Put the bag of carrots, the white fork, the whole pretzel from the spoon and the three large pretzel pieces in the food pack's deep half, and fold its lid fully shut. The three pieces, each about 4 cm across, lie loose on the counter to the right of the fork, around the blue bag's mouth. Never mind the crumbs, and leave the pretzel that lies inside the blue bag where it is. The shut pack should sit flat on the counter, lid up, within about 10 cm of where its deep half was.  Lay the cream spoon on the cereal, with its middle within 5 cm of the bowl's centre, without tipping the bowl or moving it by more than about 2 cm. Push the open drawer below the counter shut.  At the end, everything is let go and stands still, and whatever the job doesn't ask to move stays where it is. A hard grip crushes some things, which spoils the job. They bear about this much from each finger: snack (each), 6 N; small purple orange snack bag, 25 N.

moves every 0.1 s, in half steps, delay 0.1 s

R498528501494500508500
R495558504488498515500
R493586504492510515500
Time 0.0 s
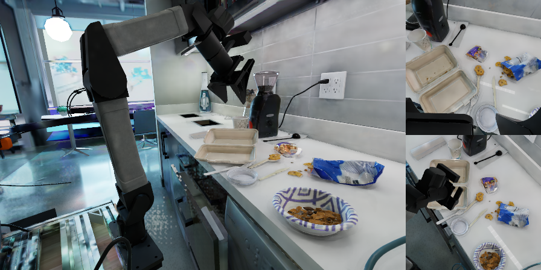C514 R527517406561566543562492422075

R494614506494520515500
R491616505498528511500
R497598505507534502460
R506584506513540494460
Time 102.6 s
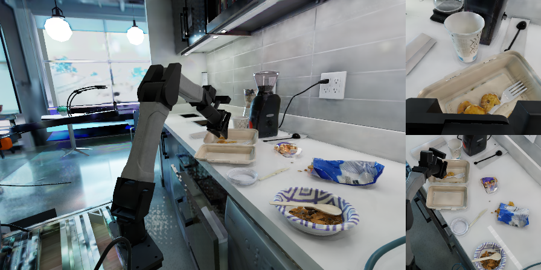C514 R525563479558559555573491433041

R502498512502504499500
R501504510
R501504510500504500500
R501496510
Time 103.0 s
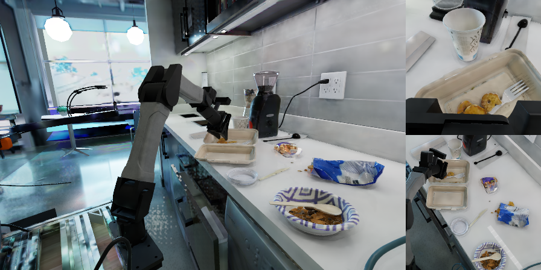C514 R525565479558560555573490433041

R501490510
R501486510504504499500
R501482510504504499500
R501484508504504499510
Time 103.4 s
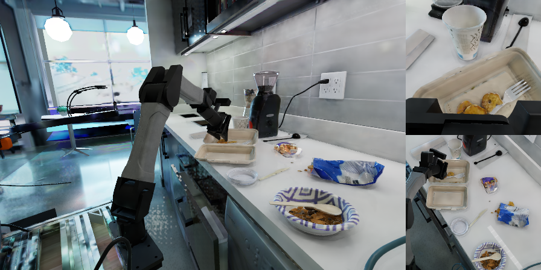C514 R526565480558560555573490433041

R501492502503504501510
R499502496499502503506
R500506494
R500506494
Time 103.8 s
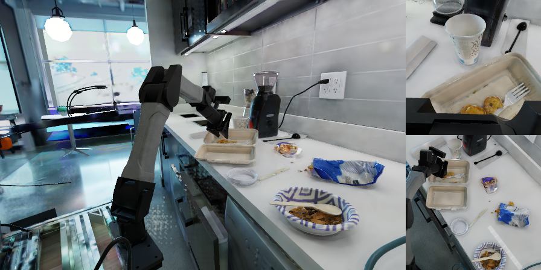C514 R526563481559559555572491431050

R501506496
R501506496
R501504496
hold
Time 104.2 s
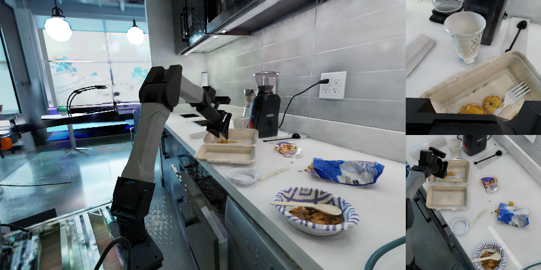C514 R525564480559560554572491432050

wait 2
R497470499506500498500
R496442495511500494500
R501398489520504489500
R506354481528508484500
R506360481528508484500
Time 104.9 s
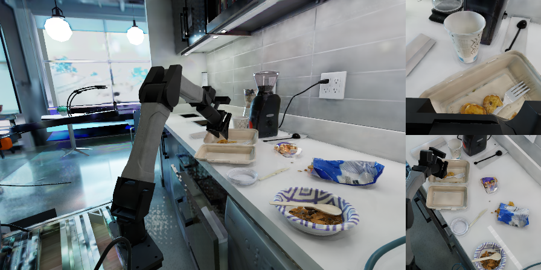C514 R526561480560558555572491431050

R529368473527514485500
R552398466523518486500
R570420464520522489500
R587432458518526490500
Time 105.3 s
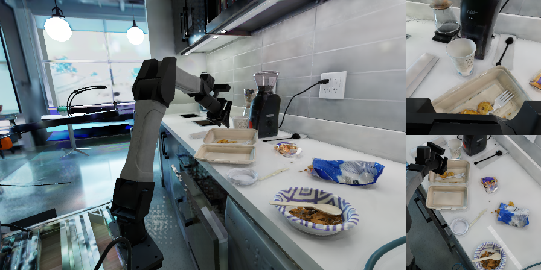C514 R530550476566551555567493426050

R592434460517528488500
R591440463515526489500
R562454477511518490500
R563470479510518492524
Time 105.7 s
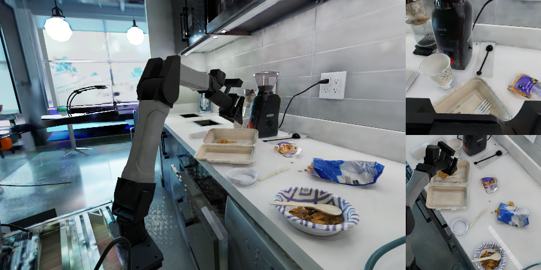C514 R544543469575546548556495417050

R568486477508520493524
R584492474508524493513
R569492479506520494500
R572488476508520491500
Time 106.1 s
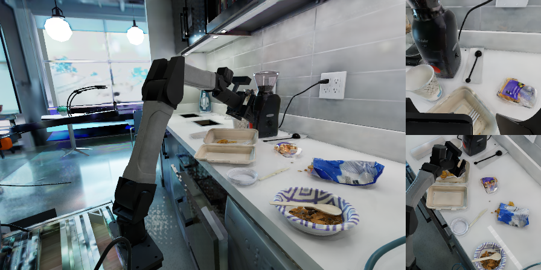C514 R554543465580545541548495412075

R573482478509520490500
R587480475509522490500
R568480483509518490500
R572484476509520490500
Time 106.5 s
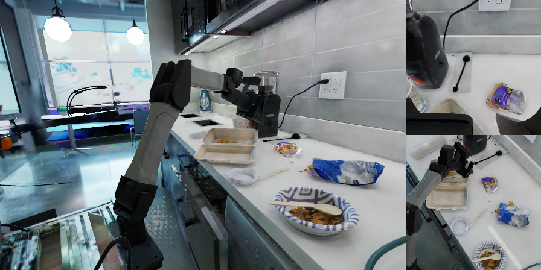C514 R565542461584542534539496408075

R573488473508520491500
R586486473509522489500
R588504468508522491500
R581520466504520494500
